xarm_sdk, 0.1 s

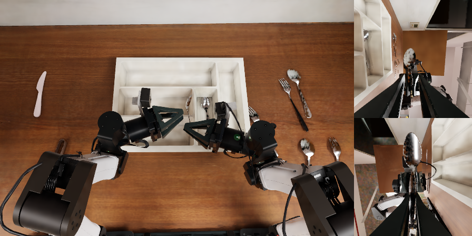R 284 -8 174, 31 95 -3, -4 -2 -100, 11. L 319 17 177, 33 -94 0, 0 0 100, 29. Camera 30 35 886, 37 -2 -93, -2 -100 1
right.set_servo_cartesian([283.7, -7.9, 174.0, -91.8, 1.7, -18.0])
right.set_gripper_position(101)
left.set_servo_cartesian([319.2, 17.1, 177.1, 90.2, 0.1, 19.1])
left.set_gripper_position(261)

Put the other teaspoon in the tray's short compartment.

right.set_servo_cartesian([280.9, -32.7, 173.8, -99.6, -2.2, -24.9])
right.set_gripper_position(0)
left.set_servo_cartesian([305.3, 76.0, 176.9, 92.9, -7.4, 25.9])
left.set_gripper_position(273)
